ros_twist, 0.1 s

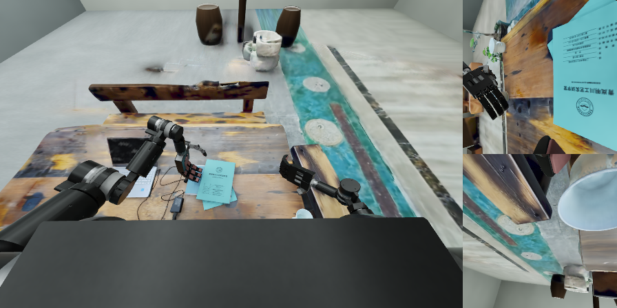R 542 -440 63, 15 14 -98, 97 14 17, 100, tips -35 87 164, 24 193 214, 20 220 190, 20 238 159. L 579 165 176, 73 -39 -56, 64 9 77, 117, tips -34 -92 164, 54 -218 212, 49 -244 186, 48 -262 154. Base. Camera 112 2 963, 55 0 -84, -1 -100 0

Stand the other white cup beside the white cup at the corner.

right_twist: {linear: {x: 0.007, y: -0.002, z: -0.001}, angular: {x: 0.00, y: 0.00, z: 0.00}}
right_gripper: {position: 0.100}
right_thumb: {thumb_x: 0.000, thumb_y: 0.000, thumb_z: 0.000}
right_index: {index_x: 0.000, index_y: 0.000, index_z: 0.000}
right_middle: {middle_x: 0.000, middle_y: 0.000, middle_z: 0.000}
right_ring: {ring_x: 0.000, ring_y: 0.000, ring_z: 0.000}
left_twist: {linear: {x: 0.000, y: 0.000, z: 0.000}, angular: {x: 0.00, y: 0.00, z: 0.00}}
left_gripper: {position: 0.117}
left_thumb: {thumb_x: 0.000, thumb_y: 0.000, thumb_z: 0.000}
left_index: {index_x: 0.000, index_y: 0.000, index_z: 0.000}
left_middle: {middle_x: 0.000, middle_y: 0.000, middle_z: 0.000}
left_ring: {ring_x: 0.000, ring_y: 0.000, ring_z: 0.000}
cmd_vel: {linear: {x: 0.000, y: 0.000}, angular: {z: 0.00}}
